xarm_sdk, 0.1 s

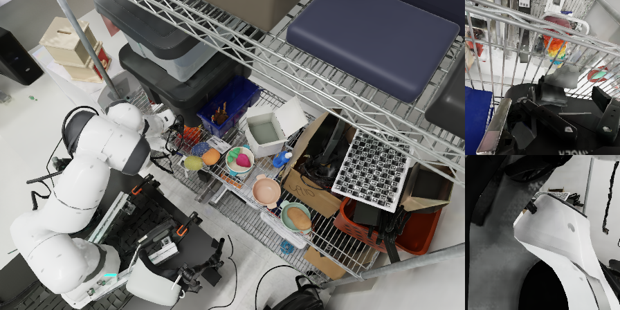R 593 274 49, 48 26 -84, -42 91 4, 88. Camera 238 -465 1251, 32 31 -89, 67 -74 -2
arm.set_servo_cartesian([593.2, 273.9, 48.9, 177.3, 33.2, -156.5])
arm.set_gripper_position(850)

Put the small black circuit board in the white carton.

arm.set_servo_cartesian([609.3, 278.5, 23.1, 177.0, 33.2, -158.7])
arm.set_gripper_position(847)
